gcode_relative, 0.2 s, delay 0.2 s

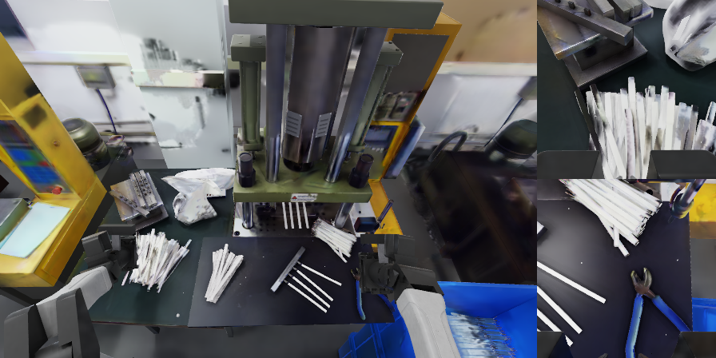R 222 -315 187, 49 0 -87, 0 -100 -1, 27. L 352 405 100, 75 5 -66, 3 -100 -4, 6. Camera -47 -7 909, 69 -4 -72, -2 -100 3

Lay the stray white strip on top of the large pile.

T1 G91 G1 X0.0 Y0.0 Z0.0 A0.0 B0.0 C0.0 S27.1
T2 G91 G1 X0.6 Y-1.0 Z-5.5 A-0.1 B-0.1 C-0.1 S0.0
